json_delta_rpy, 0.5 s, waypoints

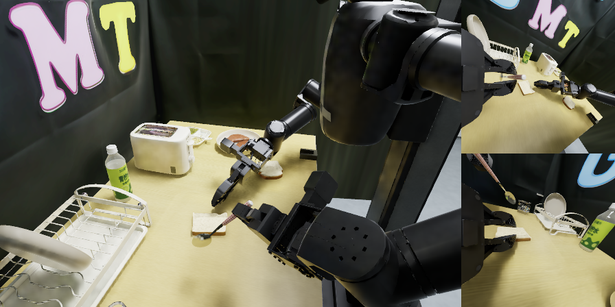R 384 145 51, 45 81 -37, 13 -47 -87, 20. L 263 338 205, 60 -65 -48, -68 -9 -73, 13. Camera 171 805 662, 20 -83 -52, -97 -23 0

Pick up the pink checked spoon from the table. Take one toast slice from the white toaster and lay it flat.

{"right": {"position": {"x": -2.7, "y": -20.7, "z": 19.8}, "rotation": {"roll": 0.3, "pitch": 0.3, "yaw": -0.1}}, "left": {"position": {"x": 3.6, "y": -1.1, "z": -5.3}, "rotation": {"roll": -7.0, "pitch": 5.4, "yaw": 4.6}, "grip": 0.00}}
